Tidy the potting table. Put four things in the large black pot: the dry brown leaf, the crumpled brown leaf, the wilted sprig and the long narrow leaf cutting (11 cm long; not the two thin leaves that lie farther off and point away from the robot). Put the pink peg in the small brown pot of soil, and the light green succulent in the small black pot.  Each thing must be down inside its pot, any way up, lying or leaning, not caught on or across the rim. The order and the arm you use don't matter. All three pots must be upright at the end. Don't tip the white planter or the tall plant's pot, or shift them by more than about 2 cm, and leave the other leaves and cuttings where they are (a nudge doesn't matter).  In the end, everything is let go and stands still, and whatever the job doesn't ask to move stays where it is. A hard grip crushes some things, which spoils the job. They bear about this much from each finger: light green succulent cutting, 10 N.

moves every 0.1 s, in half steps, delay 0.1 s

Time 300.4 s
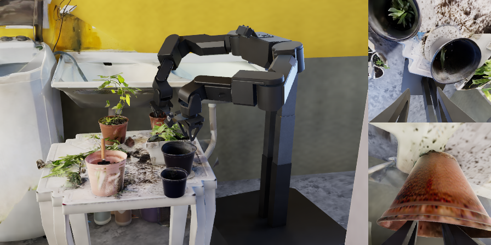C520 R466686773481589542415507448031e484596812 L504656632499599517441486579038e572592600

R495500496
R496500499
hold
hold
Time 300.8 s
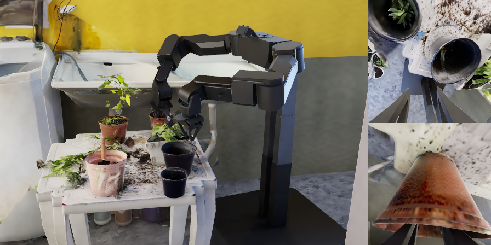C520 R465686772481588543415507448031e483595811 L504656632499599517441486579038e572592600

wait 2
R500480494497506503500
R501460485493510508500
R498446459486518510500
R498444437481522510500e492450480
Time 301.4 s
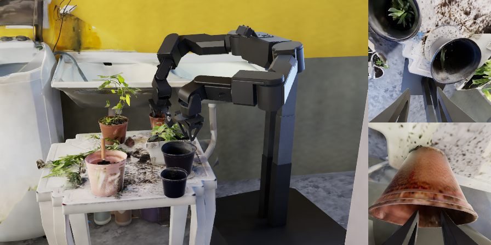C520 R463682770478588543412501453031e483593810 L504656632499599517441486579038e572592600

R478460421480524514476e487456455
R468476413484522515476
R473514411483524511488
R463528422482530513505
